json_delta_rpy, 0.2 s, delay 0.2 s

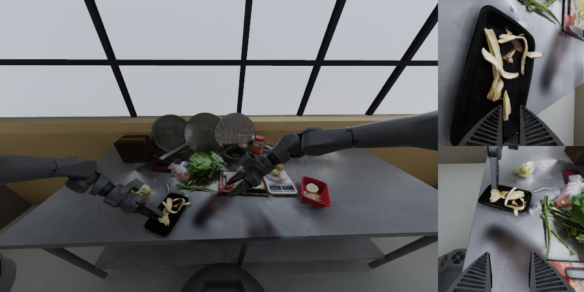R 438 -30 177, 0 67 -74, 100 0 0, 59. L 374 318 57, -5 -67 -74, -5 -74 67, 23. Base. Camera 52 24 673, 84 0 -54, 0 -100 0

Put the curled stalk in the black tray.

{"right": {"grip": 0.51}, "left": {"position": {"x": 22.4, "y": 12.3, "z": 3.5}, "rotation": {"roll": 5.6, "pitch": -0.8, "yaw": 3.9}, "grip": 0.20}}
